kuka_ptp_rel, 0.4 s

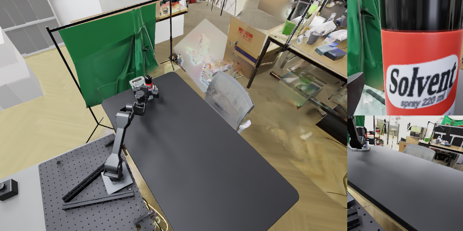R joints 50 153 96 59 0 0, 438 519 113, 65 76 4, 76 -65 -1, 85. Camera 90 -495 1110, 30 54 -79, 88 -48 0

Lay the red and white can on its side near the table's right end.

PTP_REL {A1 0.12, A2 0.98, A3 0.43, A4 1.61, A5 0.11, A6 -0.20}
GRIP(85.8)
